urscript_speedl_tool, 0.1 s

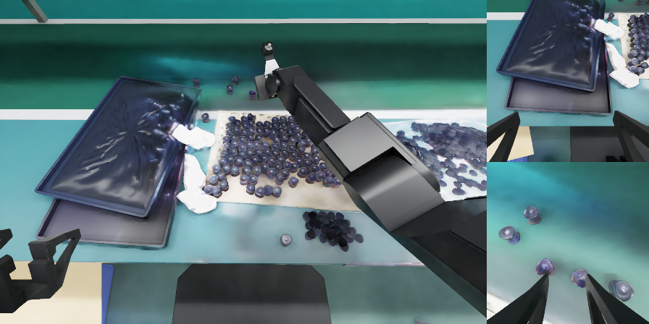R 61 472 534, -25 71 66, 94 0 35, 40. L -298 322 59, 0 70 71, 100 0 0, 99. Base. Camera 522, -1 87 49, 100 1 0

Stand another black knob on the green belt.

speedl(in_tool([-0.144, 0.082, -0.096, -0.05, -0.19, -0.03]), a=5) # right
rq_move(152) # right
speedl(in_tool([0.000, 0.000, 0.000, 0.00, 0.00, 0.00]), a=5) # left
rq_move(2) # left
set_base([0.000, 0.000, 0.00])
